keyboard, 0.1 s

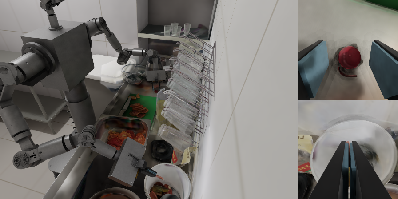R 10 655 361, 83 53 -16, -29 18 -94, 1. L 58 855 1209, 4 87 -50, -100 0 -8, 46. Camera 888, 0 63 78, 100 0 0

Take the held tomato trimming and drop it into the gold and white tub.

R> d1 f2 x1 L> f2 x1
